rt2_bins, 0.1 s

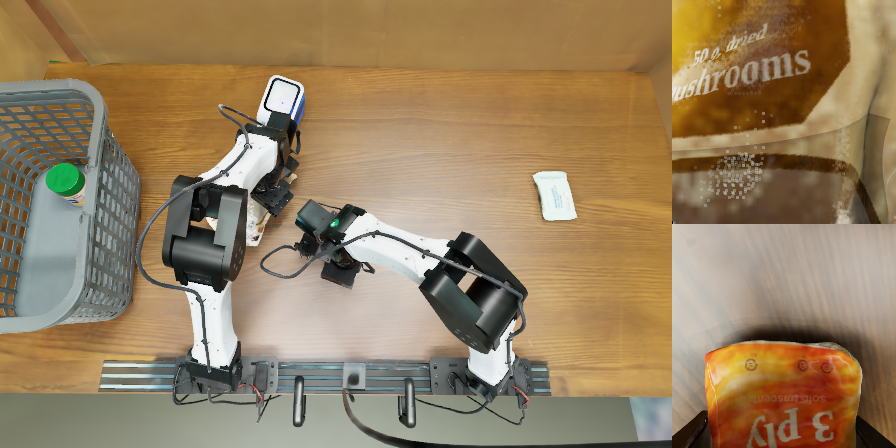R 220 19 19, -1 -2 -100, 93 -37 0, 59. L 381 214 29, 1 28 -96, -54 -81 -24, 83. Camera 11 48 914, 33 -1 -94, 1 -100 1

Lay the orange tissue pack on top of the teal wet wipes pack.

0 128 128 128 128 128 128 118 128 127 128 128 128 128 54
